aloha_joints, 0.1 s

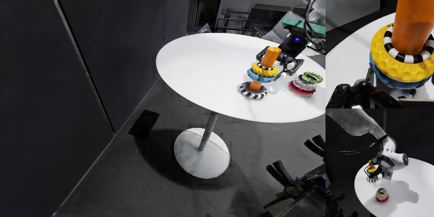R joints -20 34 -2 -107 47 105 35, 547 -39 82, -7 78 -62, 99 10 1, 86. Camera 272 544 403, 63 -30 -72, -43 -90 0
[-0.352, 0.601, -0.037, -1.861, 0.825, 1.833, 0.603, 0.97]

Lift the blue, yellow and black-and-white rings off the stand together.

[-0.345, 0.443, -0.050, -1.938, 0.793, 1.794, 0.683, 0.52]
